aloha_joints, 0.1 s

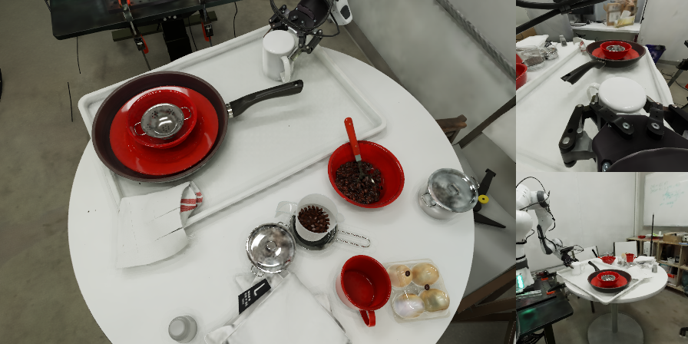R joints 59 51 -6 -110 -52 108 -18, 414 224 74, 38 -83 -41, -91 -42 0, 83. Camera 1028 -34 688, -43 15 -89, 31 95 1
[1.021, 0.895, -0.109, -1.917, -0.912, 1.880, -0.320, 0.94]

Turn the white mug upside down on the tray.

[1.023, 0.927, -0.112, -1.884, -0.896, 1.829, -0.326, 0.49]
